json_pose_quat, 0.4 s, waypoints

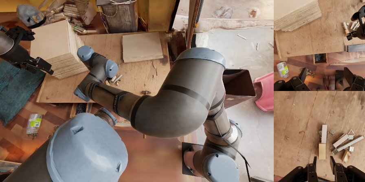R 401 310 56, 0 0 -100, 45 -89 0, 35. L 297 502 331, -1 0 -100, 2 -100 0, 88. Camera 81 -4 767, 36 11 -93, 13 -99 -7
{"right": {"position": [0.401, 0.310, 0.056], "rotation": [0.000, -0.972, -0.234, 0.002], "gripper": 0.035}, "left": {"position": [0.297, 0.502, 0.331], "rotation": [0.000, 1.000, 0.009, -0.003], "gripper": 0.088}}

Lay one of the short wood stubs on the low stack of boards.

{"right": {"position": [0.401, 0.312, 0.055], "rotation": [0.000, -0.972, -0.236, 0.003]}, "left": {"rotation": [0.001, 1.000, 0.009, -0.004]}}
